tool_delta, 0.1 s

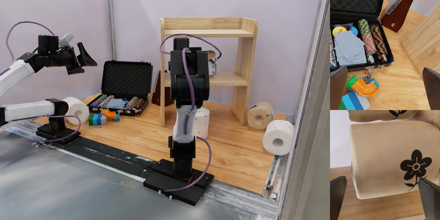R 84 252 1110, 34 20 92, -1 98 -21, 90. L -349 273 1183, 58 14 81, 76 -46 -46, 91. Camera 553, 0 38 92, 100 0 0

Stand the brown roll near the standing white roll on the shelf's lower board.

R499482499507499501501 L500500500500500500500
